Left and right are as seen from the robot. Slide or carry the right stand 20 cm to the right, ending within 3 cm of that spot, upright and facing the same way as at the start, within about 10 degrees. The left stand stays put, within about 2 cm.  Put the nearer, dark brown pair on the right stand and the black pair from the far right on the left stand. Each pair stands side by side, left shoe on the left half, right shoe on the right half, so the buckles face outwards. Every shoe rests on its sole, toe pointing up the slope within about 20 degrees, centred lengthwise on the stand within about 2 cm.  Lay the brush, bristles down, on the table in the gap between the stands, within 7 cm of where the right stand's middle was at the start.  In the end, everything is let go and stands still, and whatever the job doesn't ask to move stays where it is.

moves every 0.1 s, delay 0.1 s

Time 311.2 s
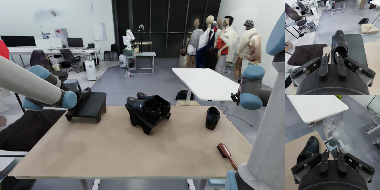C526 R652605431536582544584492446025 L379595447494569572599512497022

L448446436
L445443419
L449447412
L458457414
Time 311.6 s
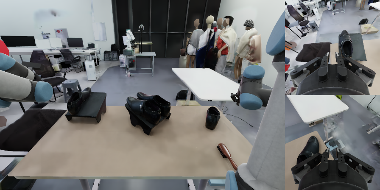C526 R652605431536582544584492446025 L363577423494569572599512497022

L470469427
L482483450
L492494477
L497499494
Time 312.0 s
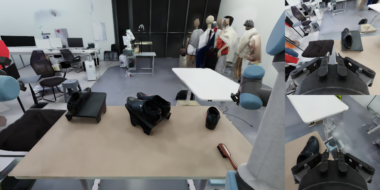C526 R652605431536582544584492446025 L353566400494569573599512497022

hold
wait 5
R481507503
R440520505
R404532503
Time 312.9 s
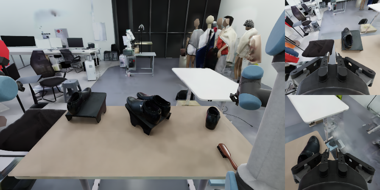C526 R648606432536582544584492446025 L353566399494569572599512497022

R410529499
R452516497
R487505499
hold
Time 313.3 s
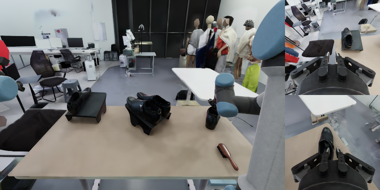C526 R622614431536582544584492446025 L353566399494569572599512497022

hold
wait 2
R502506501501500500505
R503511502500500500505
R504516503500500500505
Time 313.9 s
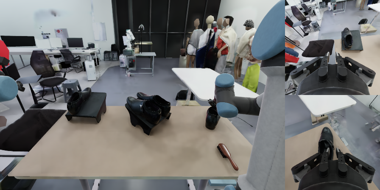C526 R622616432536582545584492446027 L353566399494569572599512497022

R503512503
R504512503
R504513503
R505516504
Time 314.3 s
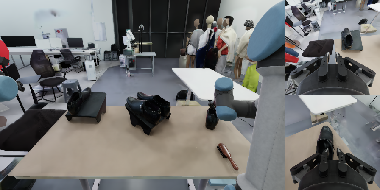C526 R624620433536582545584492446030 L353566399494569572599512497022

R504516504
R504515504
R504515504
R504513504
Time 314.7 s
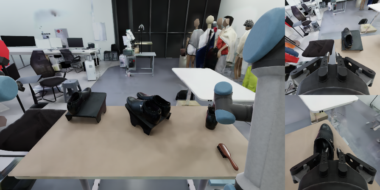C526 R625626433536582544584492446030 L353566399494569572599512497022

R504513504
R504512504
R503511503
R502505502
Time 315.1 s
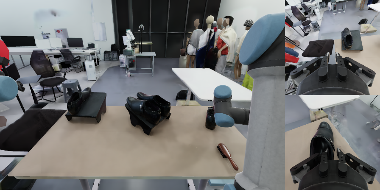C526 R626631434536582544584492446030 L353566399494569572599512497022

hold
R501499501500499500470
R500498501500499500470
R500497500500500500471
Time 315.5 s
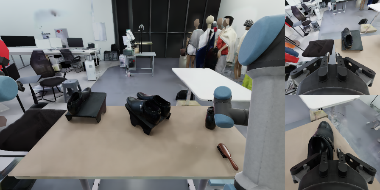C526 R626632435536582545584492446022 L353566399494569572599512497022

R500496500500500500485
R500495500500500500491
R500495501500500500491
R501489501500500500491
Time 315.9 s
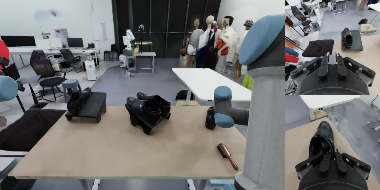C526 R626632435536582544584492446009 L353566399494569572599512497022

R501483502
R501478502
R500478502
R500478502
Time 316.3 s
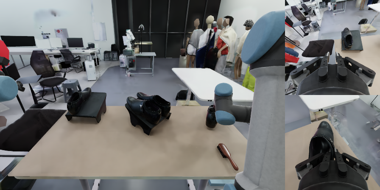C526 R626628434536582544584492447009 L353566399494569572599512497022

R500478502
R501483502
R501489502
R501494502
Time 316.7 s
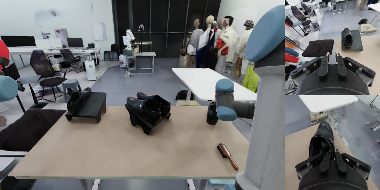C526 R626623434536582544584492447009 L353566399494569572599512497022

R501495502
R501495502
R500496502
R500497501
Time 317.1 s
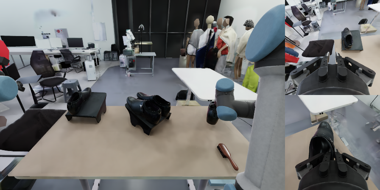C526 R626622435536582544584492446009 L353566399494569572599512497022

hold
hold
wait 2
R494496504
R476486516501498499491
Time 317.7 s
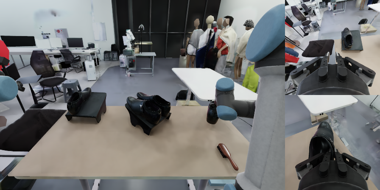C526 R626621435536582545584492446009 L353566399494569572599512497022

R449470531502496499491
R419453542503493499491
R394437543503492499491
R373425536504491498491
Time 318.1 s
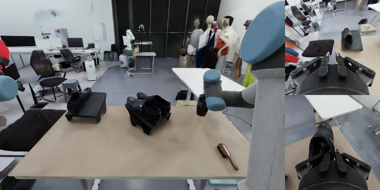C526 R606609446534581548587492451009 L353566399494569572599512497022

R414448519503495499491
R408444509503494499491
R397435498504494500491
R408441498504494500491
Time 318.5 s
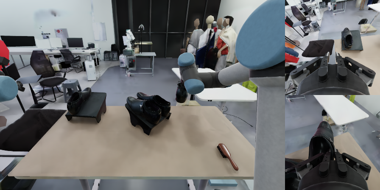C526 R569588453531578554591493459009 L353566399494569572599512497022

R418445488504495500491
R422446482503494500491
R408436475504493500491
R443459480503496500491
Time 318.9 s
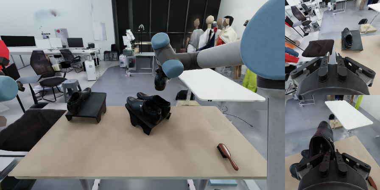C526 R536565448526575560594494466009 L353566399494569572599512497022

R475481490
R494495497
hold
hold
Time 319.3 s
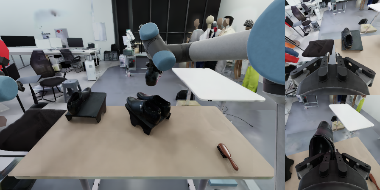C526 R525558444525574562595495468009 L353566399494569572599512497022

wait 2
R497500502
R487502508500499500491
R472505517501498500491
R455510526501497499491
R440515531502496499491
R428521533502495499491
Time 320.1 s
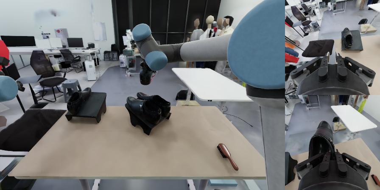C526 R514559450523573564595495470009 L353566399494569572599512497022

R418528531502494499491
R410535527502494499491
R405542521503494499491
R403549514503494499491
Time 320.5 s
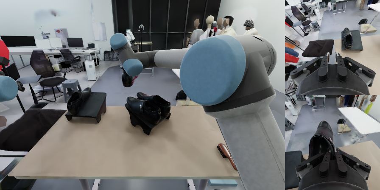C526 R484567460519570568597496477009 L353566399494569572599512497022

R405554505503494498491
R409557497502494499491
R417557489502494499491
R426555484502494499491
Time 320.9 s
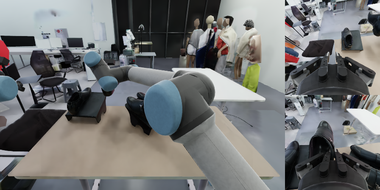C526 R450584461514567573599496485009 L353566399494569572599512497022

R438552481502495499491
R450546481502496499491
R464537484501497500491
R478525489
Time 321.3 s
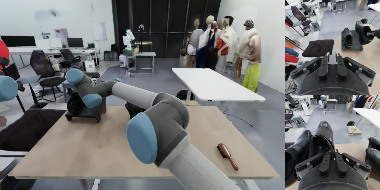C526 R430599455510565575599496490009 L353566399494569572599512497022

R491515496
R497509499
R500507500
R500507500
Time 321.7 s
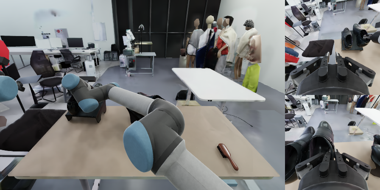C526 R424603452509565576600496492009 L353566399494569572599512497022

R500507500
R500506500
R500505500
R500504500
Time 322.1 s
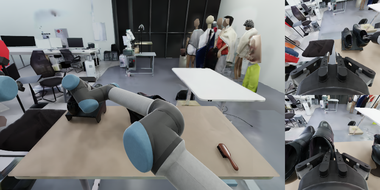C526 R424604452509565576600496492009 L353566399494569572599512497022

hold
hold
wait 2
R500507499
R499512498
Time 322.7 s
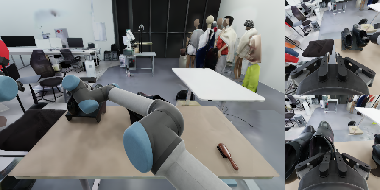C526 R424605452509565576600496492009 L353566399494569572599512497022

R499512498
R499510498
R500511498
R500509498500501499514
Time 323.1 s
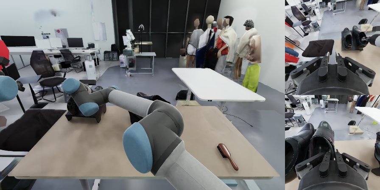C526 R424609452509565575600496492009 L353566399494569572599512497022

R500504499500501499513
R499499499500500500513
R499500499500500500506
hold
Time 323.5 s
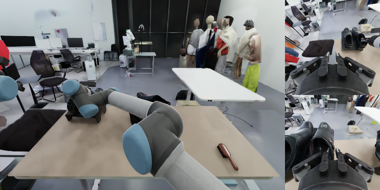C526 R424611451510565575599495491022 L353566399494569572599512497022

R500498500
hold
hold
R500498500
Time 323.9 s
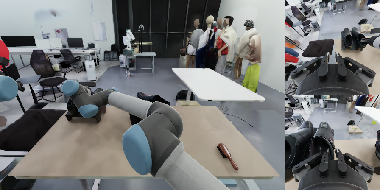C526 R424611451511565575599495491022 L353566399494569572599512497022

R500498500
R500498500
R499492498
R498487495
R497483493
R497483493
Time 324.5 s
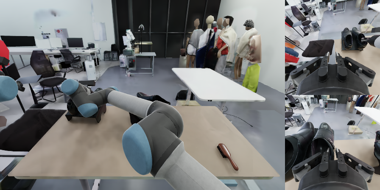C526 R424609450511565575599495491022 L353566399494569572599512497022

R497484493
R498483493
R498482493
R498482493
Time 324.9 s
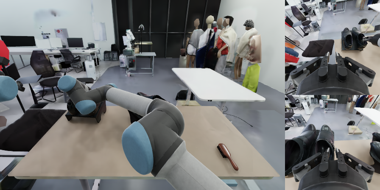C526 R423603448511565575599495491022 L353566399494569572599512497022

R498483493
R498483493
R499487495
R499493497
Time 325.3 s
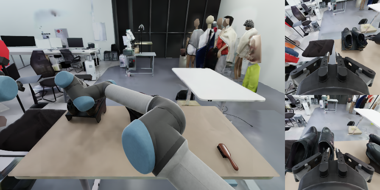C526 R422598445511565575599495491022 L353566399494569572599512497022

R500497499
hold
hold
hold
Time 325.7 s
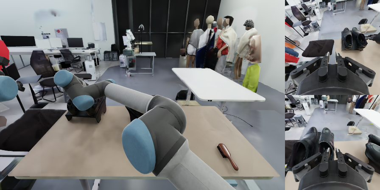C526 R422597445511565575599495491022 L353566399494569572599512497022

hold
R502499502
R509497507499500500500
R520495514498500498500
R534493522496500497500
R546491528495501496500
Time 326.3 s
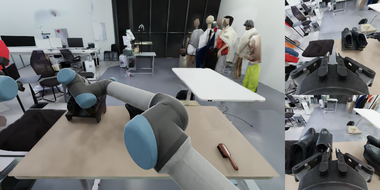C526 R427596448511566574599493491022 L353566399494569572599512497022

R558489533494501496500
R569488535494501495500
R581487535492501495500
R592487533491501495500
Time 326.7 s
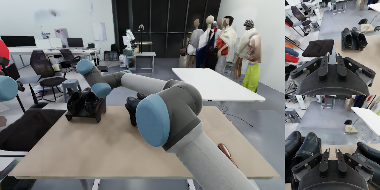C526 R444592458515570570599488490022 L353566399494569572599512497022

R602486528490501495500
R611488522490501495500
R618488513489502495500
R623490503488501496500
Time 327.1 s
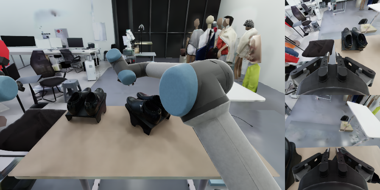C526 R485587470522577560597479491022 L353566399494569572599512497022

R626492491487501497500
R627496479487501498500
R625500466488501499500
R621504454488501500500
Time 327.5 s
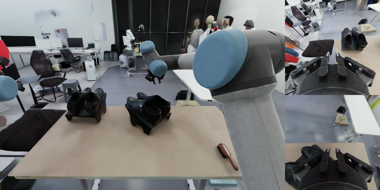C526 R531584467526585547596474492022 L353566399494569572599512497022

R615507442488500501500
R607511432488500502500
R597516423489500504500
R586521417490501505500
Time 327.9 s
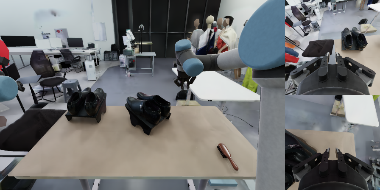C526 R573587445525591533597475496022 L353566399494569572599512497022

R573525412491501505500
R561528409492500505500
R548531409493500506500
R537534411494500507500
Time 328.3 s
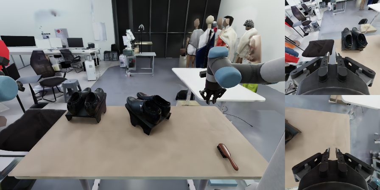C526 R599595414520595522598480498022 L353566399494569572599512497022

R526537415495500507500
R517539420496500507500
R508539426497501507500
R502538433497501507500
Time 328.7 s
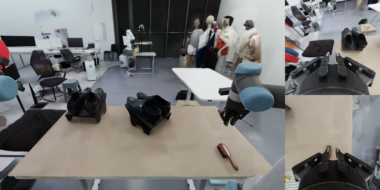C526 R609608383512598516599489498022 L353566399494569572599512497022

R497537441498500506500
R494535449499500505500
R491532457499500505500
R491527465499501504500
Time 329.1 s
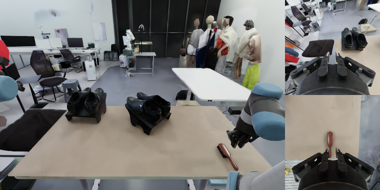C526 R608621362505599514600496498022 L353566399494569572599512497022

R491522473500500504500
R493517480
R496511489
R498506495
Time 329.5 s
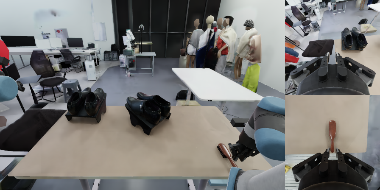C526 R606628352501599514600499497022 L353566399494569572599512497022

R499502499
hold
hold
hold
R500507500499500501518
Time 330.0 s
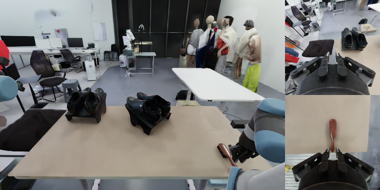C526 R605629352501599514600499497022 L353566399494569572599512497022

R500513500499500501518
R500518501500500500518
R500513500500500500507
R500513500
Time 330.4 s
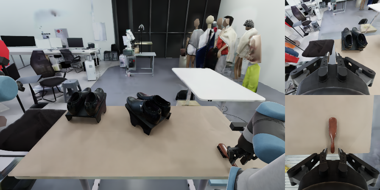C526 R605633352501599514600500497040 L353566399494569572599512497022

R500514500
R499515501
R499514500
R499514500
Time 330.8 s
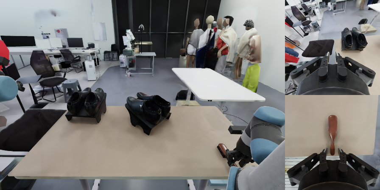C526 R606638353500599514600500497040 L353566399494569572599512497022

R499512500
R500506500
hold
R500499499500500500460
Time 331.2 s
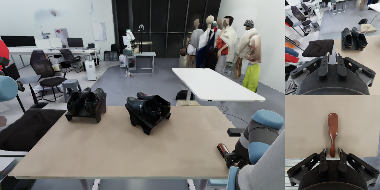C526 R605641353500599514600500497040 L353566399494569572599512497022

R499498499500500500460
R499498499500500500460
R499498499500500500474
R500497500500500500483
